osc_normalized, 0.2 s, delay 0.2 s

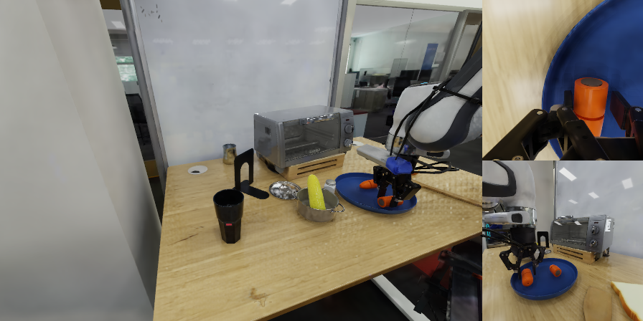R 359 -155 27, 0 0 -100, 82 -57 0, 44. Camera 305 526 413, 67 -62 -41, -69 -72 -4

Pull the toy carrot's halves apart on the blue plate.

[0.003, -0.001, 0.271, 0.000, 0.000, 0.000, 0.01]
